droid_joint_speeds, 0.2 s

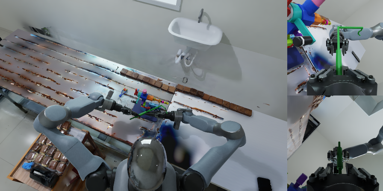R joints -146 -45 79 89 -53 0 70, 436 15 194, -7 98 18, -65 -18 74, 30. L joints 109 45 -51 -95 -120 19 65, 418 64 193, -14 -93 -34, -65 -18 74, 15. Camera -125 12 1229, 56 2 -83, 7 -100 2

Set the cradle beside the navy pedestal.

[-0.05, -0.03, 0.12, 0.04, -0.02, 0.01, -0.11, 0.70, 0.00, 0.00, 0.00, 0.00, 0.00, 0.00, 0.00, 0.97]
